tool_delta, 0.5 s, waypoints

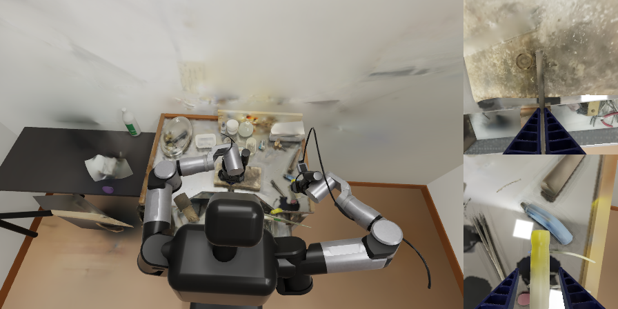R 350 1096 484, -8 88 46, 98 0 18, 45. L 20 1109 503, 1 99 11, 99 1 -12, 6. Camera 1169, 2 86 52, 100 -2 0

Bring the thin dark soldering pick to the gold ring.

R511501480500500499501 L496503506500500500494
